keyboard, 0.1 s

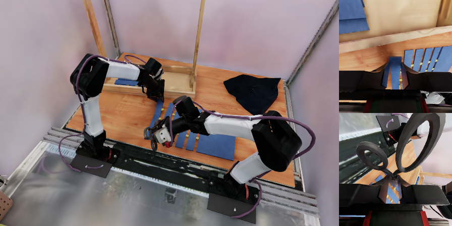R -64 685 465, -88 47 -6, -43 -72 55, 26. L -52 765 731, 38 86 34, 92 -30 -26, 36. Camera 810, 0 77 64, 100 0 0

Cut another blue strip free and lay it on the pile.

R> s1 x26 L> x16
